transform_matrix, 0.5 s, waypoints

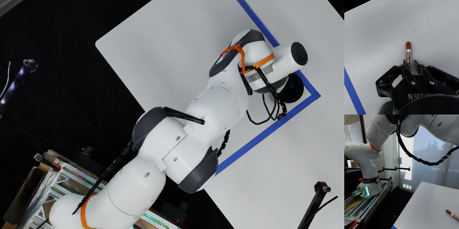R 608 -130 20, -26 33 -91, 80 59 -1, 33. Camera 264 -68 1533, 9 4 -100, 49 -87 1
matrix: -0.536 0.805 -0.256 0.608 0.732 0.594 0.333 -0.130 0.420 -0.009 -0.908 0.020; gripper: 0.033

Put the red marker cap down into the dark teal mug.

matrix: -0.547 0.801 -0.244 0.604 0.732 0.599 0.324 -0.128 0.405 -0.002 -0.914 0.019
